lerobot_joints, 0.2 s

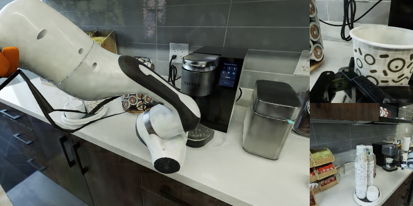R joints -44 39 11 -101 111 117 31, 731 -270 103, 92 38 -5, 38 -93 2, 80. Camera 167 -546 460, 71 52 -47, 58 -81 -2
{"j1.pos": -43.7, "j2.pos": 38.6, "j3.pos": 11.0, "j4.pos": -101.5, "j5.pos": 111.3, "j6.pos": 117.5, "j7.pos": 31.4, "grip.pos": 91}

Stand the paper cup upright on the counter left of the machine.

{"j1.pos": -43.7, "j2.pos": 34.8, "j3.pos": 11.1, "j4.pos": -103.4, "j5.pos": 110.8, "j6.pos": 118.5, "j7.pos": 33.7, "grip.pos": 91}
